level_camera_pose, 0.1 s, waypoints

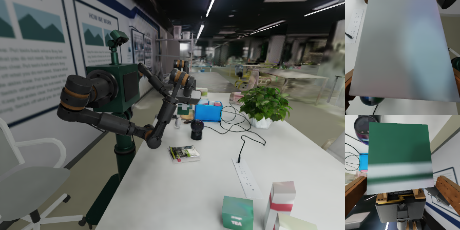R 67 269 936, -3 57 82, -100 -9 3, 72. L 72 283 1029, -8 77 -64, -100 -3 9, 68. Camera 567, 0 34 94, 100 0 0
R517567484497557582400491503072 L518571507492577436400497509068

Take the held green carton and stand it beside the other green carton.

R517568485496556583400490502072 L518571507492577436400497509061
